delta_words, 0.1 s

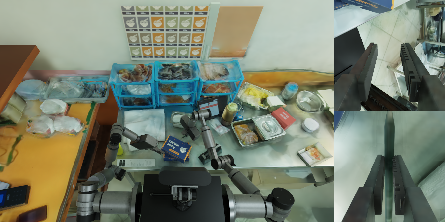R 121 1218 610, -8 99 11, -53 -13 84, 7. L -49 1065 422, 71 69 -17, 66 -72 -22, 21. Camera 1284, -1 83 56, 100 1 0

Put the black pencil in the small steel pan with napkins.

R up 52 away 1 tipaway 0 close 7 L down 2 tipnear 1 cw 1 tipleft 1 open 1
